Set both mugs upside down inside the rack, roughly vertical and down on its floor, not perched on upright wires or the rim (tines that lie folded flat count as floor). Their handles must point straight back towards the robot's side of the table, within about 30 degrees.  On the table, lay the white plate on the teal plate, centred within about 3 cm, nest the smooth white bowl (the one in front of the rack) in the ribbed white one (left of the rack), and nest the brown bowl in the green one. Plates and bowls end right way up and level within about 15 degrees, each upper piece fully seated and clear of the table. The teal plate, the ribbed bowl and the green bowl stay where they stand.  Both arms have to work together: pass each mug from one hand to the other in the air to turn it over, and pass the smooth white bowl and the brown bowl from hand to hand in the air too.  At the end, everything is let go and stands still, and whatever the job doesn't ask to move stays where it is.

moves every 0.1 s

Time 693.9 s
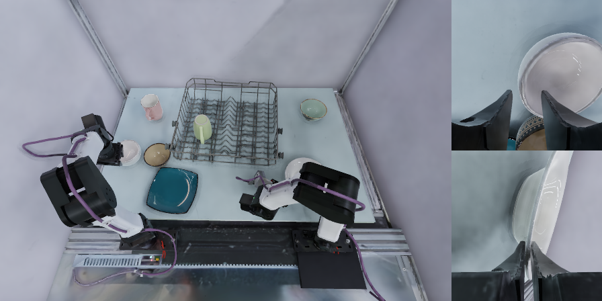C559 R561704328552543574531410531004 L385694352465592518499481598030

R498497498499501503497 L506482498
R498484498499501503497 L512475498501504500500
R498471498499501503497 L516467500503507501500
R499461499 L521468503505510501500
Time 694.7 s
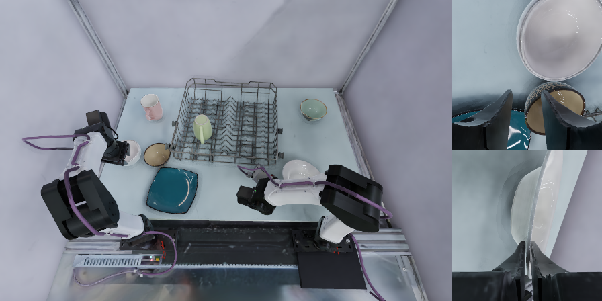C559 R556698326548556568548418533003 L395686350470593523513480597030

R517471505504494485498 L521500498502512500500
R515471507505494485498 L521501500502512500500
R514471507505494485498 L519500501503512500500
R515472508505494485498 L519499502504512500500
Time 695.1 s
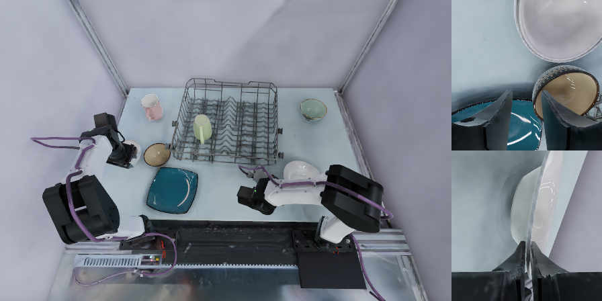C559 R556698326549556567547419534003 L401688348474593524524482595030

R514472508505493485498 L519499503505512500500
R513473508506493486498 L519498504505512500500
R512475509506494486498 L520499504505512500500
R510479509506494487498 L519499504505512500500
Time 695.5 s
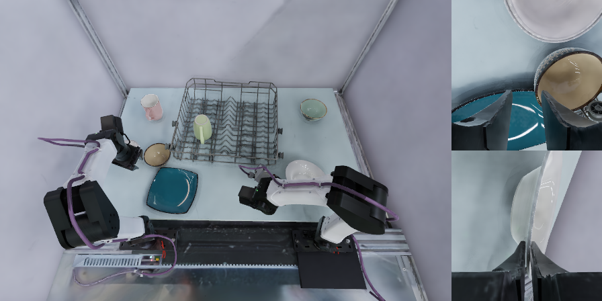C559 R558695325550555567544417535003 L407689347478593528534481592030

R508482510507495489498 L520499503505512500500
R504486504507494494498 L518499503505511500500
R501490497507494498498 L518498504506510500500
R493493483506491503498 L515498504505509500500
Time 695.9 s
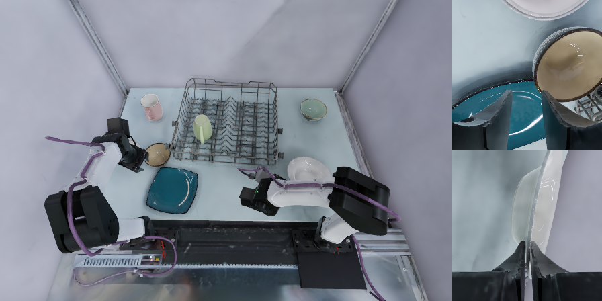C559 R559691325550550571537414535003 L412690346481593531542480588030

R486497472506488507498 L512498504505507501500
R477499469507488510498 L507497505505505501500
R472502469506489511498 L504497505505504501500
R473504473505492510498 L502496505504502501500
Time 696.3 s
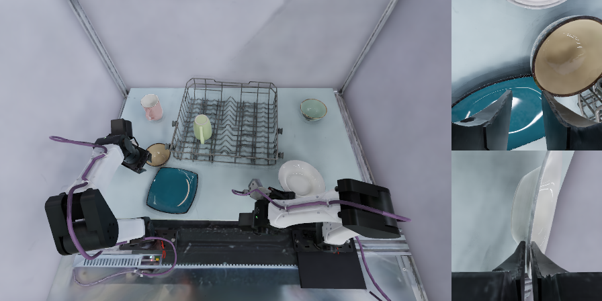C559 R551690317532548582535414537003 L414691346482593532546479586030

R467504477504494509498 L502496506504502500500
R461505481504494508498 L502496506504502500500
R458504484503494506498 L502496506504502500500
R470504488502496505498 L502496505504501501500
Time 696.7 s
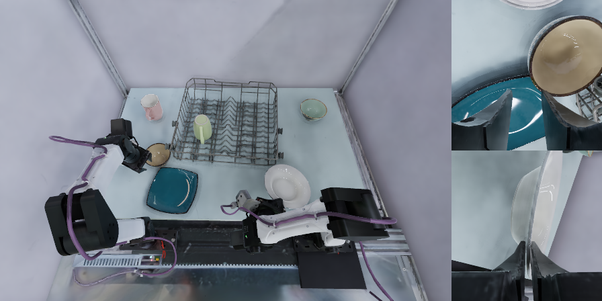C559 R539690311520547586537415538003 L414690347483593534547477586030

R469502492503495503498 L501497503503501501500
R467501494503493502498 L501498501
R457500493504490501498
R464500495504491501498
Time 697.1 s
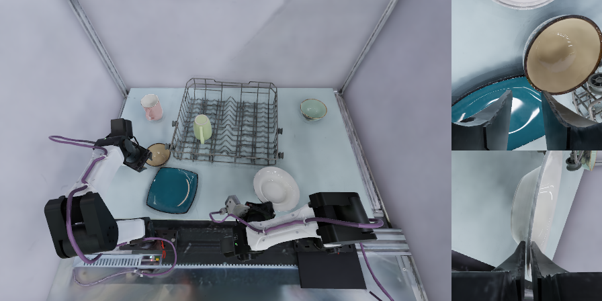C559 R529690308514547587536416540003 L415689348483592536548476584030

R461498497504490501498
R458497499504489500498
R450496499504486500498
R457497499504488501498
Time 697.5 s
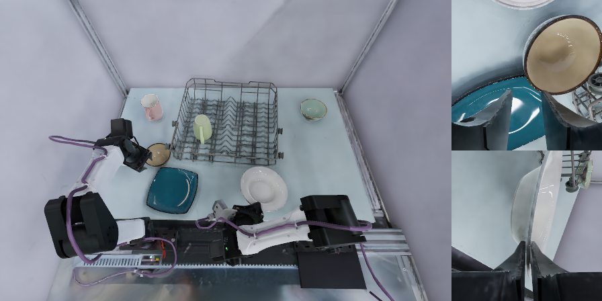C559 R519688307507547588531415543003 L415689348483592536548476584030

R456497499504487500498
R453496499504486499498
R445494499504484499498
R453496499504486502498
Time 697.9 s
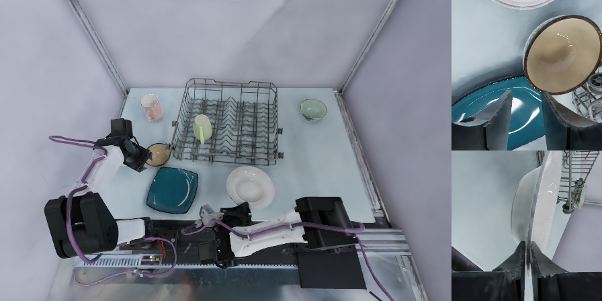C559 R508687307498547588523414546003 L415689348483592536548476584030

R452494500504485502498
R450493500503483501498
R443490500503482501498
R437488500502480502498
